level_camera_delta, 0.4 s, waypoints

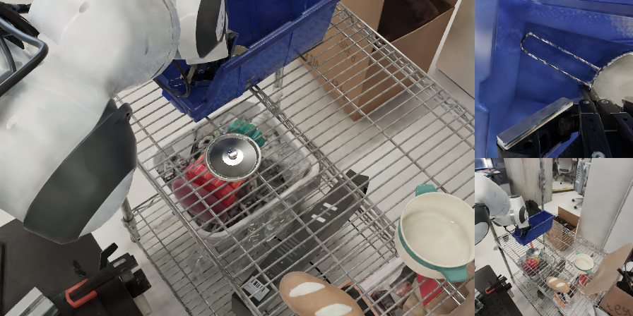R -37 859 706, 11 99 9, 59 -14 79, 3. Camera 892, 0 85 53, 100 0 0

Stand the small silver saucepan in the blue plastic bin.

R504508511502500499497
